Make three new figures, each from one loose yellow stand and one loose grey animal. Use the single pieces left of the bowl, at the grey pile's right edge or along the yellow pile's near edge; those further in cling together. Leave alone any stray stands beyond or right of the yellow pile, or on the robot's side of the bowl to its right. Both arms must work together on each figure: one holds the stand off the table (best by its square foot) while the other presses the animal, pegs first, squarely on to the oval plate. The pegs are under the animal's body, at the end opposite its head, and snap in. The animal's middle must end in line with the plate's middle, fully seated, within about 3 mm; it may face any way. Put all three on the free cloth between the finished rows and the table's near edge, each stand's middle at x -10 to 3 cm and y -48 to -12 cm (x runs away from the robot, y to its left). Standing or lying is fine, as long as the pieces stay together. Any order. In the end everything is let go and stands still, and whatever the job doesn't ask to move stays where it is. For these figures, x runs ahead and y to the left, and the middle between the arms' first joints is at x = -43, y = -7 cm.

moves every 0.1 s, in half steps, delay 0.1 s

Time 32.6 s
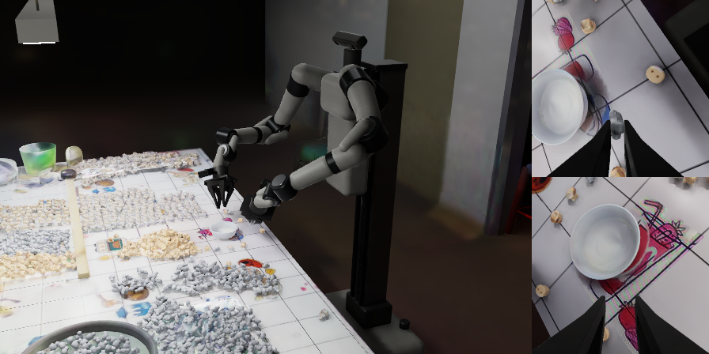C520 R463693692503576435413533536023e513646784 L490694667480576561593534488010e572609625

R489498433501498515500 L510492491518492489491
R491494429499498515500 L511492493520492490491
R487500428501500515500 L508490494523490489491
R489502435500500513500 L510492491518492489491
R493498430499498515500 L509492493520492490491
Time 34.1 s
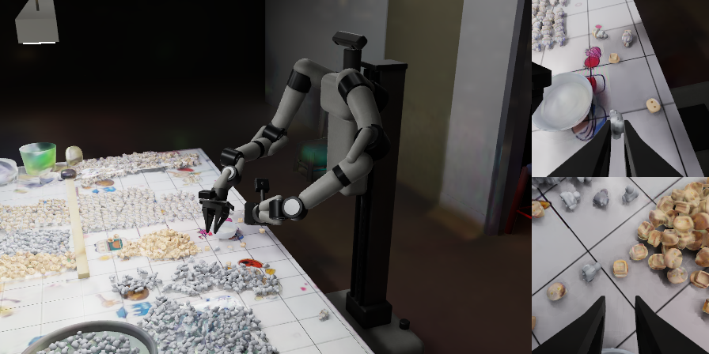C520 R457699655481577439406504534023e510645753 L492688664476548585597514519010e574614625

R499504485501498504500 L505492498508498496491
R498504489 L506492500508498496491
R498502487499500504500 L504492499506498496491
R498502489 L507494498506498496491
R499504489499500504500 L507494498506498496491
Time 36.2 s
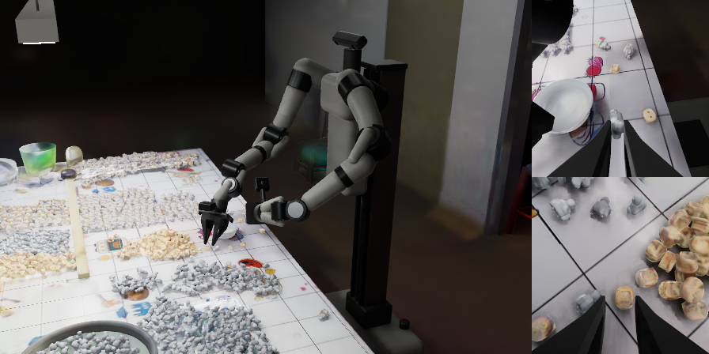C520 R456706648478577440406499534023e511643744 L492686664475543587597509524010e575614625

R494504494
R494502494
R496502492
R496498494
R497496497
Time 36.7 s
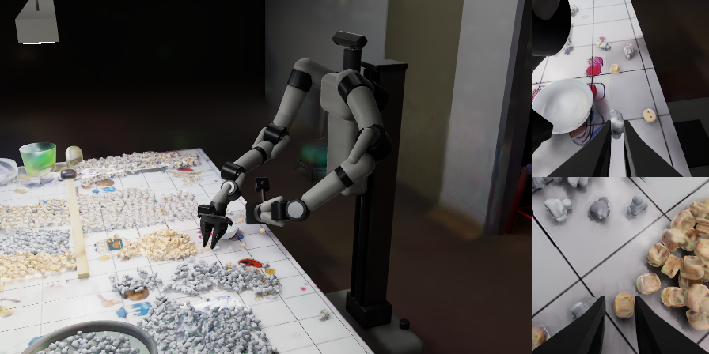C520 R456707646478577440406500534023e511642742 L492686664475543587597509524010e575614625

R496494499
R496496501
R496496501
R496496501
hold
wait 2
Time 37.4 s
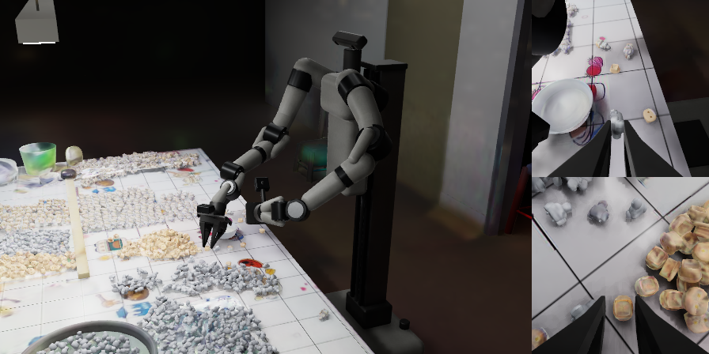C520 R455707646478577439406500534023e511642742 L492686664475543587597509524010e575614625

hold
R500502500
hold
R500502500500500500477
R501500498500500500477
R501500498500500500489
R501500498500500500489
R500500500500500500489
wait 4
R502484501
R504466501
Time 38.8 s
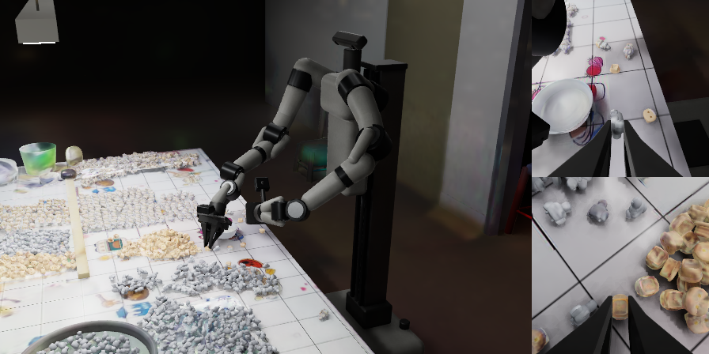C520 R455706646478576439406500534012e510643744 L492686664475543587597509524009e575614625

R514448509494494500490
R525444519489490502490
R541452542482486502490
R558458552478484501490
R573468559479482499490
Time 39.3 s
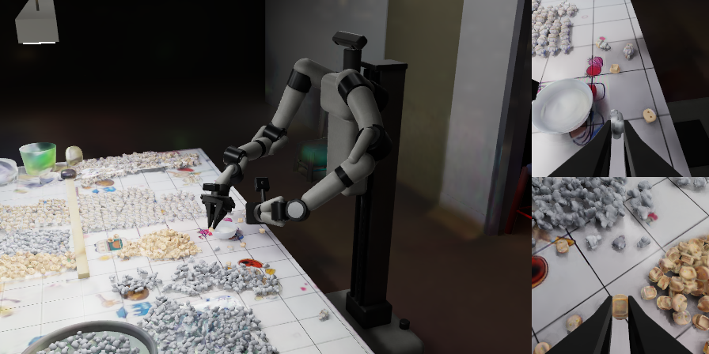C520 R462688650482565426403501524012e511646758 L492686664475543587597509524009e575614625

R575466558477482500490
R572470550478482501490
R565480546483484500490
R556484539485488499490
R554486534485488499490
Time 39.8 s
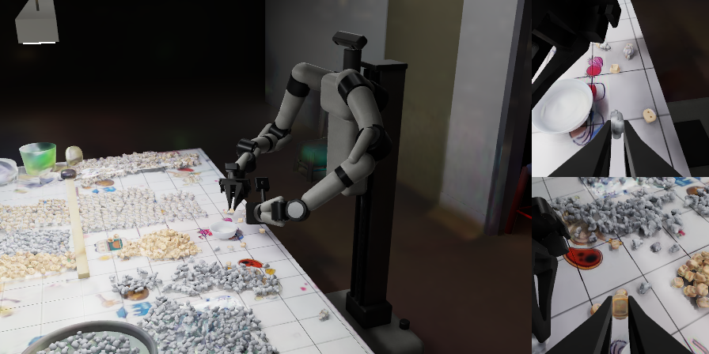C520 R477679661492549413401501510012e516650780 L492686664475543587597509524009e575614625

R552488528485488499490
R544494526490490499490
R537496521492494497490
R529496514492494497490
R526500511492494497490
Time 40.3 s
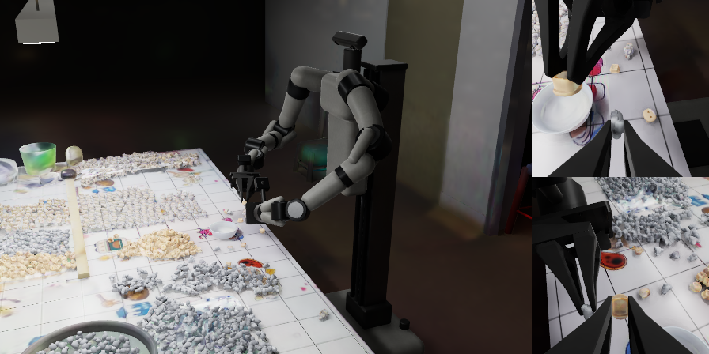C520 R485675666498540408400501502012e520650790 L492686664475543587597509524009e575614625

R525504509492494499490
R523504506492494499490
R519504507494496498490
R515502505496496499490
R516502503496496501490
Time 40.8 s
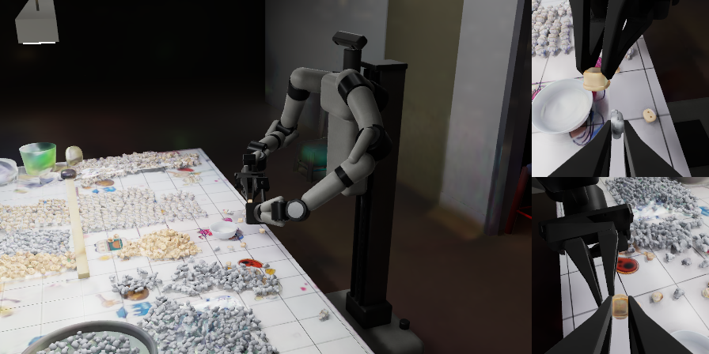C520 R489675667502534406400502498012e523650793 L492686664475543587597509524009e575614625

R515502505496496501490
R515504505496496499490
R511502504
R508502501
R506502500
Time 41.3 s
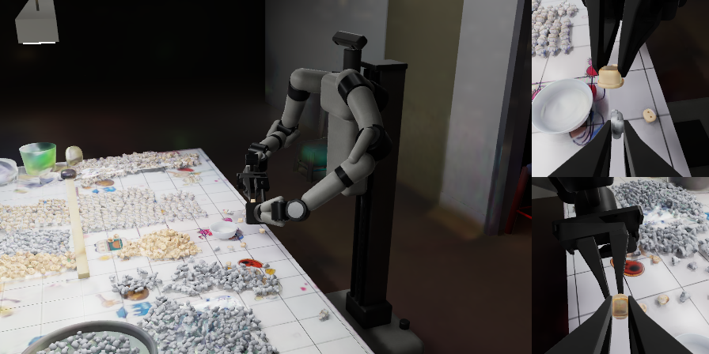C520 R491675668504532405400501496012e524650794 L492686664475543587597509524009e575614625

R506502500
R506500502
R504500501
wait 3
L499496504
L498492506
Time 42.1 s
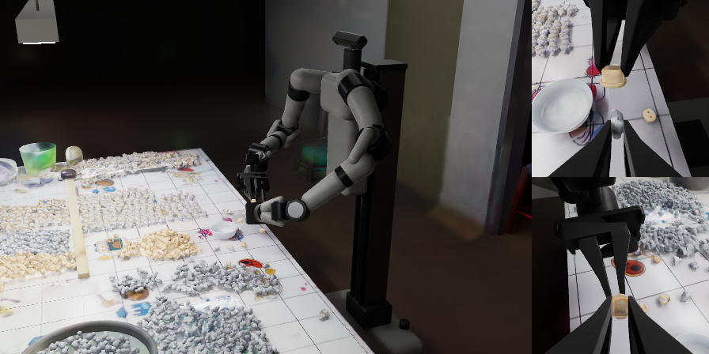C520 R491675668504532405400501496012e524650794 L492686664475543587597509523009e575614625

L495490507
L493488502
L491486501
L491488501
L493488502
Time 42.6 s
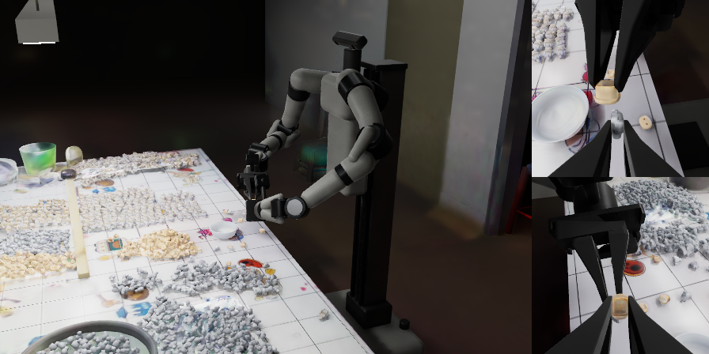C520 R491675668504532405400501496012e524650794 L493684666477542588597508522009e576613624

L493486502
L491486501
L490488499
L492490497
L491492495
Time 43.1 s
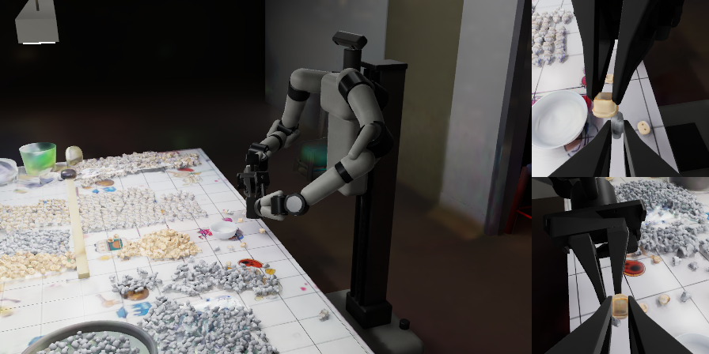C520 R491675668504532405400501496012e524650794 L493683668477543588597507522009e576612624

L489492494
L489492496
L489492496
L491494497
L494496498
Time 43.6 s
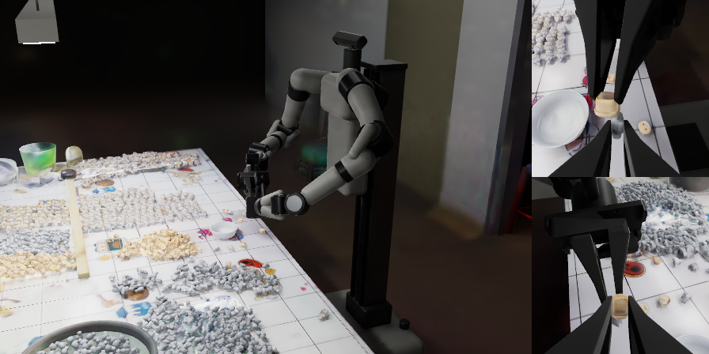C520 R492675668504531405400501496012e524650794 L493683667476543587597508522009e576611624

L494496498
L496496499
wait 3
L495494496
L491490495
L493490495
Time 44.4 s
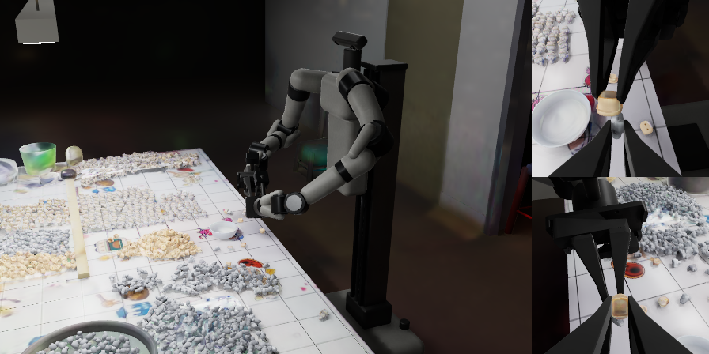C520 R491674668504531405400500496012e524650794 L492682667476543587597507524009e576611624

L496492499
R502504501 L498492499
R502504501 L498492499
R502504501 L497492501
R502504501 L496492501
R502504501 L496492501
R502504501 L496494499
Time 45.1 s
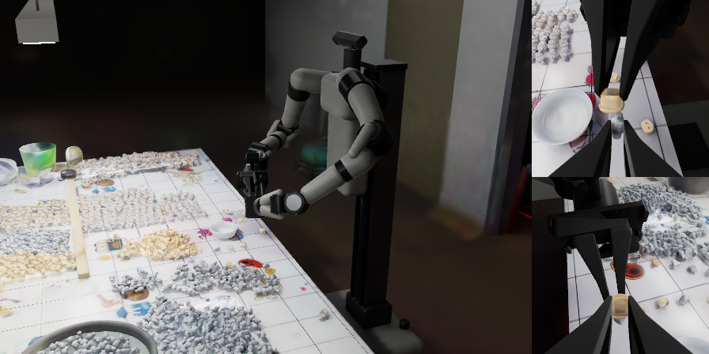C520 R491674668504531405400500496012e524650794 L492682666476543587597507523009e576611624

R502506501 L496494499
R503506503 L497496501
R503506503
R503508503
R503510503
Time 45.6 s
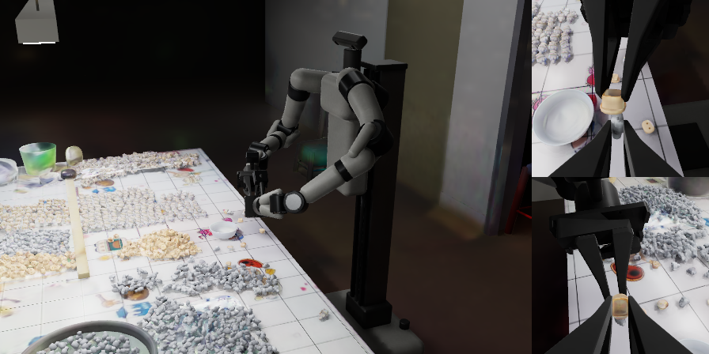C520 R491673667504530405400500496012e524650794 L492681666476543587597508523009e576611624

R501510503
R501510503 L497496501
R503510503 L496494499
R503510503 L496494499
R502510505 L498496499
R502512505 L496496499
R502512505 L496496499
R502514505
R501514504
R502514505
R502514505
R502514505
R502514505
R502516505 L501498498
R504516506 L501494496
R504516506 L499492496
R504516506 L498492495
R504518506 L498490499
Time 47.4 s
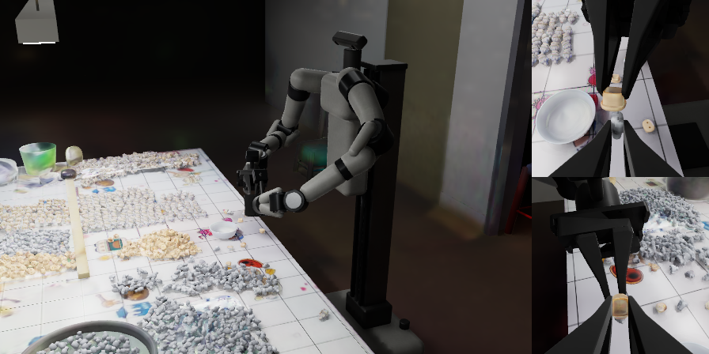C520 R491672667503530405400499496012e523650794 L491679664475543587597508524009e576610624

R508516503 L504498508
R507516505 L504500508
R507516505 L506504502
R509514503 L507508498
R508514503 L507510498
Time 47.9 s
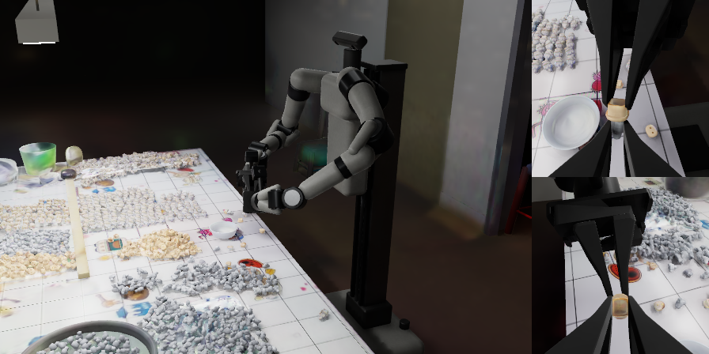C520 R490673667503530405400499496012e523650794 L490678666476542587597508523009e576609624

R509514503 L505510498
R508516503 L505508498
R508514503 L504508499
R508514503 L504506499
R505512504 L502504501
R505512504 L502504501
R505512504 L501502503
R505510504 L501500504
R505510504 L501500504
R505510504 L500500506
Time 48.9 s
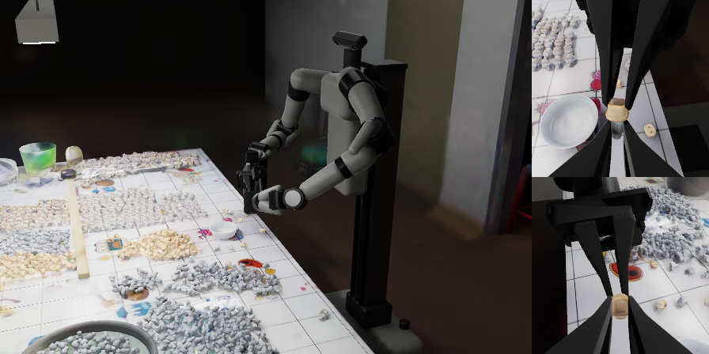C520 R491673667504530405400500496012e524650794 L491678666475542587597508523009e576609624

R506510502 L499494508
R506508502 L501490509
R504508501 L499490510
R503508503 L499490510
R503510503 L497492508
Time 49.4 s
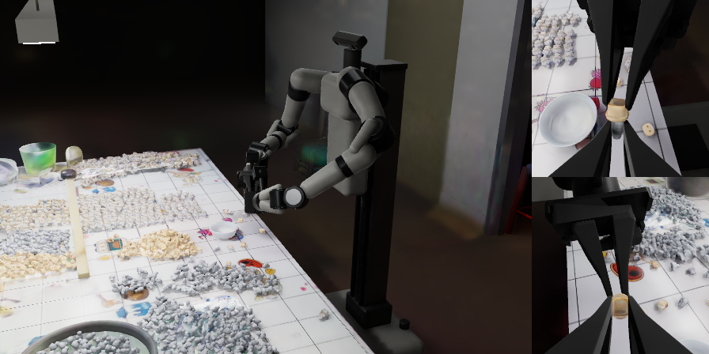C520 R491673667504530405400500496012e524650794 L491678666475543587597507524009e577608624

R501510503 L497492508
R501510503 L497492509
R501510503 L497492509
R501510503 L497492508
R503510503 L497492508
R503510503 L500500500500500500492
R501510503
R503510503
R503510503
R503510503 L500500500500500500522
R503510503 L500500500500500500522
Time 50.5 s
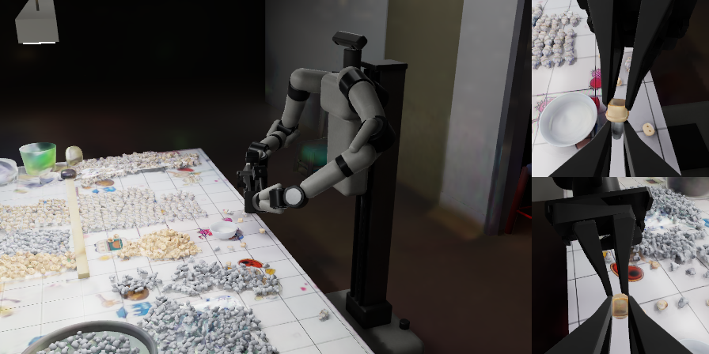C520 R491673667504530405400500496012e524650794 L491678666475544586597507524012e577608623

R501508503 L500502500500500500517
R495508502 L505504504
R494510504 L505504504
R494510504 L505504504
R492510504 L505504504
R492500510 L509510486500502500500
R492492516 L510514470497504501500
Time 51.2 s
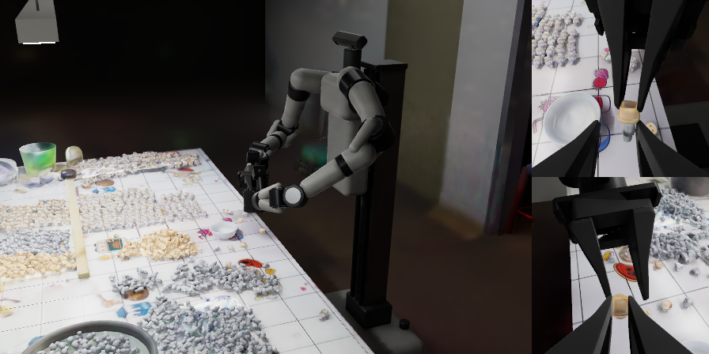C520 R492673668505530405400501495012e524649796 L491677665474543586597509524029e577608623

R486488529 L514522454487510508500
R481476531 L523538447477514511500
R474472538494500504490 L531548447473516510500
R474478544492498504490 L532546452473516510500
R471488553494500504490 L530542455473518512494
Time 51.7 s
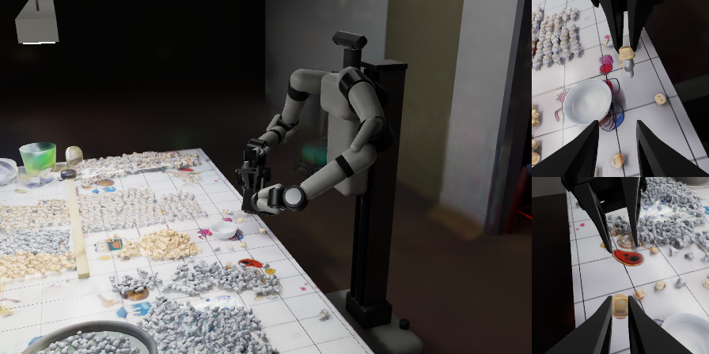C520 R489674678506533406400503495012e524645802 L491677655477553582596528509029e576608623

R470492555494500504490e498460542 L526542454473518512494
R470496557494500504490e498460537 L527542452473516512500
R463500559494500504490 L527542452475514512500
R460502560494500504490 L528542450475514512500
R468506557 L528544450473514512500
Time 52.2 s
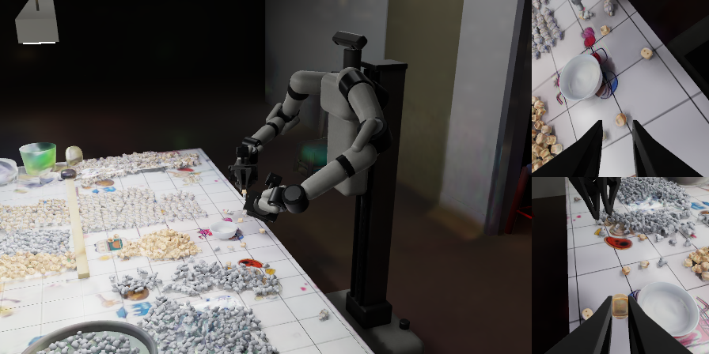C520 R482677693506531405400502494012e525637811 L494681644479567571589544484023e575609623

R468508557 L527544452473514512500
R466506556494500504490 L528544450475514512500
R466510556494500504490 L531544447475514512500
R468512555 L533546448475514510500
R467514552 L532546450475514510500
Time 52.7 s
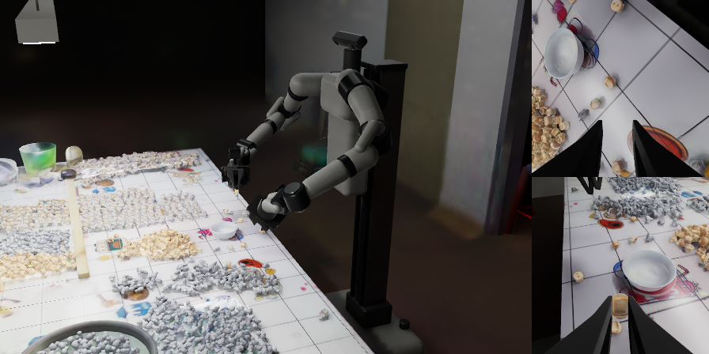C520 R475684709506530405400502494012e527633816 L496685634476578558575553460023e576611623

R467512552494498504490 L532544450473514512500
R468516550494498504490 L534546450473516512500
R466518550494500504490 L537548449475516512500
R468518544494500504490 L536550451475514510500
R472516533494500504490 L535548461478512507500
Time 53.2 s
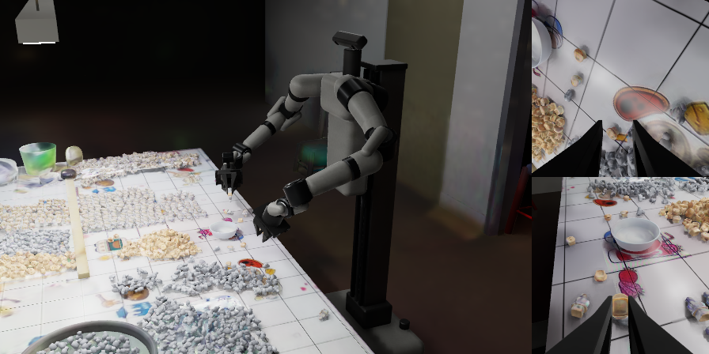C520 R468693725508530405400503493012e528634816 L497689622469585544557553437023e580615622

R479504518492500504490 L531542471484506503500
R482502511492500506490 L529540472486506504500
R480502508494500506490 L526538469483506505500
R483504507496500505490 L523538470486504504500
R487498502495500507490 L523536476489504502500
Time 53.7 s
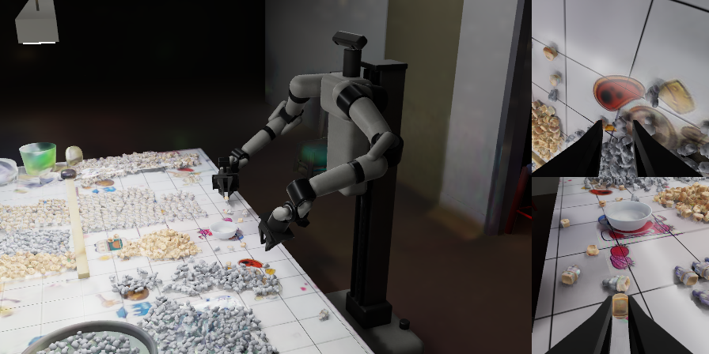C520 R466699731508529405400504493012e529638814 L499693618466586537546550426023e584619622

R486490497495500507490 L520530479492500499500
R489492496495500507490 L518528485492502499500
R489494494495498507490 L517530481489502502500
R489494494495500507490 L519532483489502502500
R488492492494500506490 L520532484489502501500
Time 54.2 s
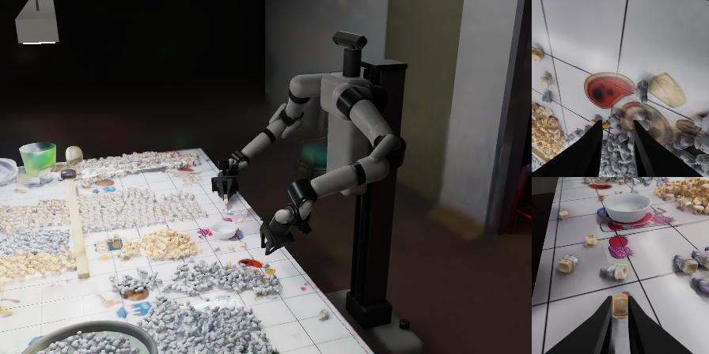C520 R465702732508529405400504493012e529640813 L499695616463587533540547421023e586620623

R487490494495500507490 L519532481489502501500
R489494494496500505490 L517528481491502501500
R489494496 L519528483492500499500
R491494497498500506522 L518524485494498498500
R491492495498500506522 L517522487
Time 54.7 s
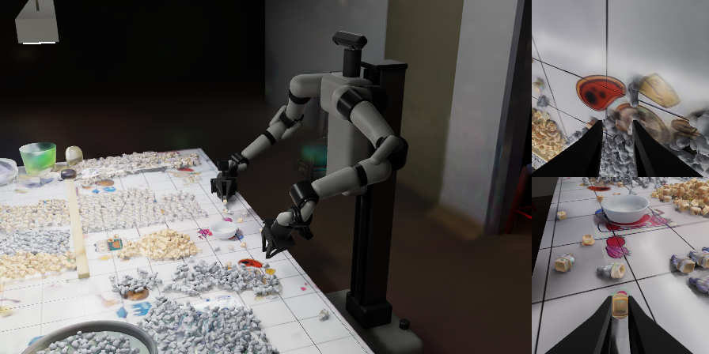C520 R464702732507527404400502493015e529642811 L500697616461587530536544418023e588621623

R493490495498500506518 L518520485
R493486491 L518520485
R493486491 L517520487
R494488494 L513516492
R493490495 L508510494
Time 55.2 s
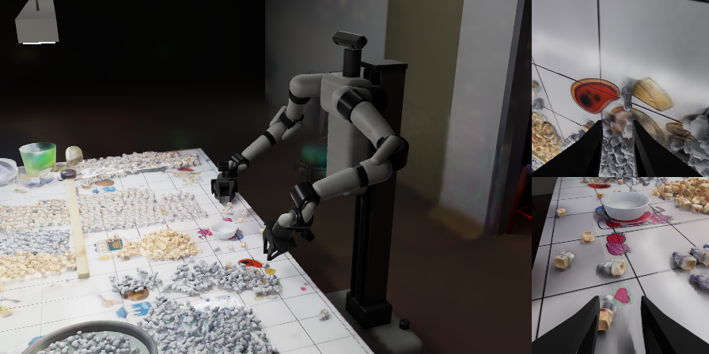C520 R465703732507527404400502493033e529642811 L501699615461588528537543418023e588621623

R495492496 L506506496
R497496497 L503502499
R498496499 L503504499
hold
hold
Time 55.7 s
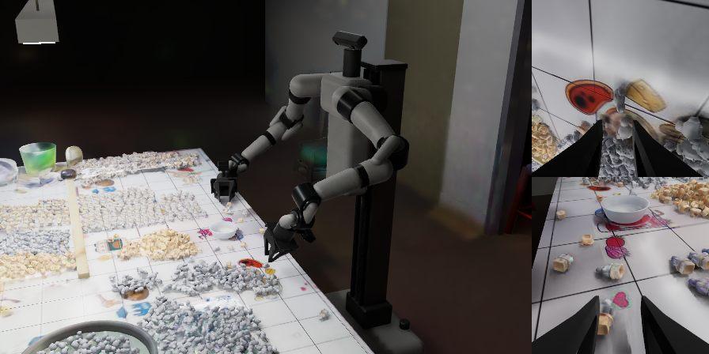C520 R464702731507527404400501493033e529642811 L501699613461588528537542417023e588621623

hold
hold
R497484503 L497504503
R496466505 L497506503
R492464480510502501500 L494508504
R488472456520504503500 L492508504
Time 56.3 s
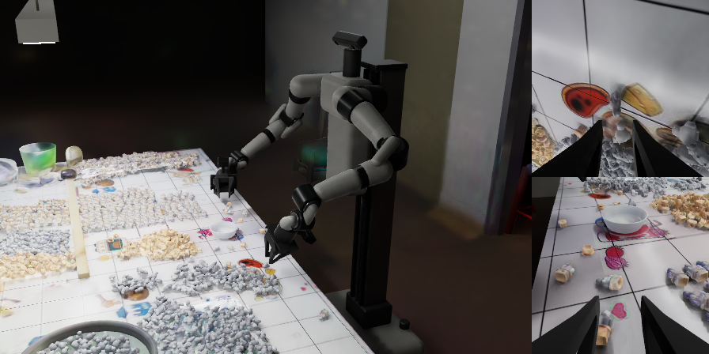C520 R463696730505528404400500494033e528640812 L502701614462588528538542417023e588622623

R491478435522502503500 L492506504
R492490432520502503500 L492502504
R492498438516502503500 L491500501
R493498434514502503489 L491500501
R491498427514502503489 L490500503
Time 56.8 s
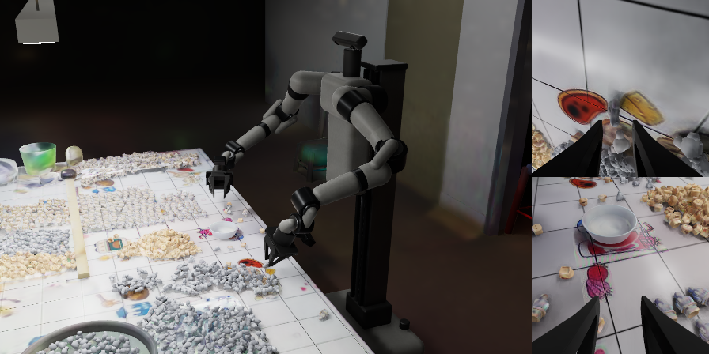C520 R460693716502543410400497496030e523636811 L501703614462588528538542418023e588624624

R491496429514502503495 L492500504
R491498429512502502500 L493502502
R491502427512502502500 L492502499
R491502427512502502500 L491502501
R490504431512502502500 L489500501
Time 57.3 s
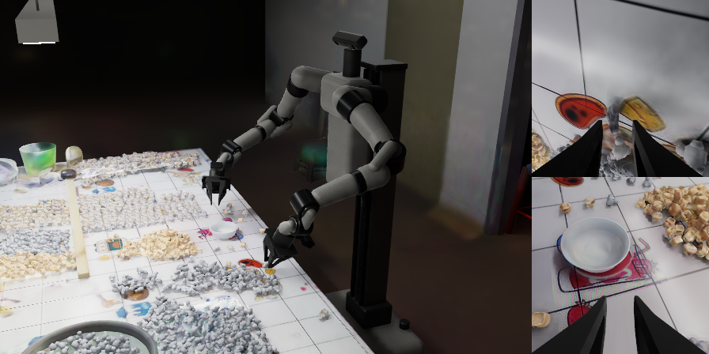C520 R457693696499553416400494497021e517640799 L501705615462588528538542418023e587625624

R488506430512502502500 L489498501
R491506429512502502500 L491498501
R493506428512502502500 L490500503
R491506427512502502500 L491500501e496514505
R492506432512502502500 L491500501
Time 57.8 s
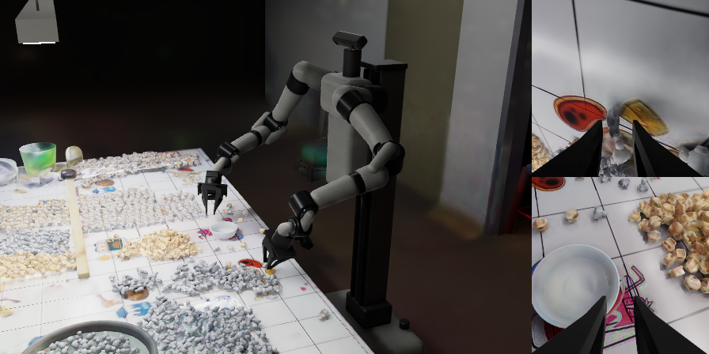C520 R454694679496562422400491499021e511642784 L500706615462588528538542418023e586626625

R493508430512502502500 L493500502
R493510428512502502500 L498504506
R495510428512502502500 L499504502
R496510431510500501500
R496510439510500501500 L499502502
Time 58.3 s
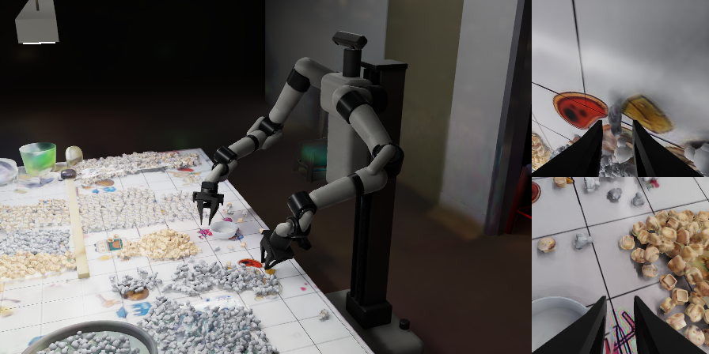C520 R451696662492569428401489500021e506641767 L499706615461588527538542417023e586628625

R498512451510502501500 L497500503
R501510460508500501500 L499500504
R502508475
R502510482506500500500 L497500501
R501512484506502500500
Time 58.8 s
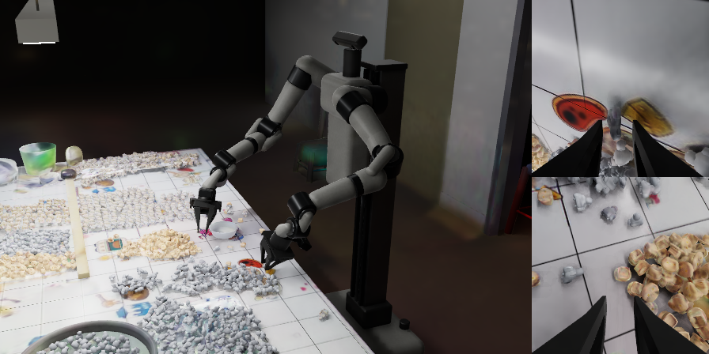C520 R450697653491572431401487500021e505639755 L499707615461588527538542418023e585628625

R503514486507502498500
R502510488
R501510492506500500500
R500510494 L498500499
R501508492
